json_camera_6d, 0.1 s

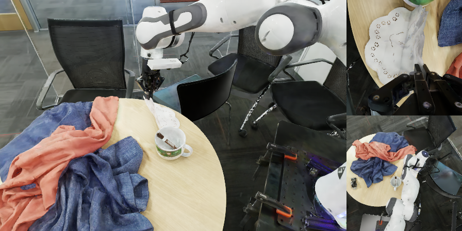R -103 -83 925, -10 89 45, -79 20 -58, 8. Camera 733, 0 -70 -71
{"arm": {"position": [-0.103, -0.083, 0.925], "rotation": [0.600, 0.415, -0.683, -0.793, 0.200, -0.575], "gripper": 0.008}}

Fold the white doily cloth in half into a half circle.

{"arm": {"position": [-0.074, -0.088, 0.945], "rotation": [0.658, 0.376, -0.653, -0.750, 0.246, -0.614], "gripper": 0.000}}
